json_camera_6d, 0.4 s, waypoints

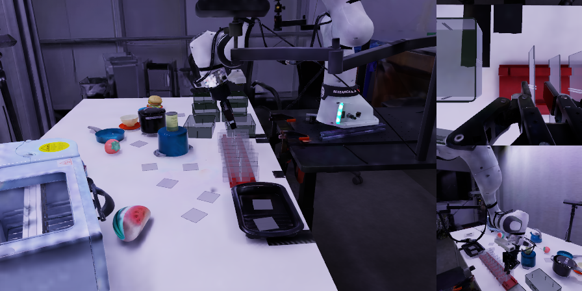R 56 -78 1375, 36 85 37, 6 38 -92, 22. Camera 534, 0 -92 -38
{"arm": {"position": [0.056, -0.078, 1.375], "rotation": [0.930, -0.358, -0.082, 0.064, 0.378, -0.924], "gripper": 0.022}}

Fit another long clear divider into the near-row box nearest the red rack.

{"arm": {"position": [0.054, -0.072, 1.378], "rotation": [0.929, -0.360, -0.089, 0.059, 0.379, -0.923], "gripper": 0.022}}
